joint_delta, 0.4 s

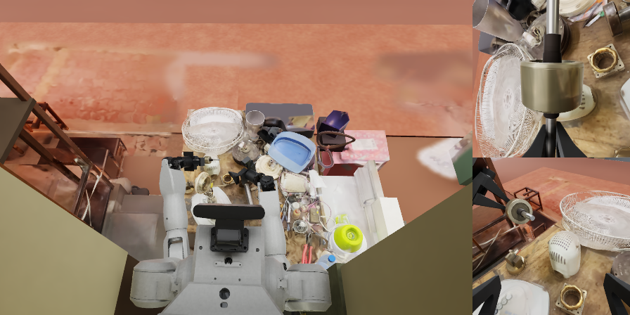R joints -2 4 6 97 13 -29 47, 610 5 326, 60 73 -33, 73 -67 -14, 89. L joints 15 3 11 -86 -55 -19 75, 674 204 292, 49 -55 -67, -82 -4 -57, 8. Camera -106 -38 1623, 51 3 -86, 2 -100 -2

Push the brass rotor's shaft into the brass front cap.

R410488535422567503608500 L500500500500500500500492
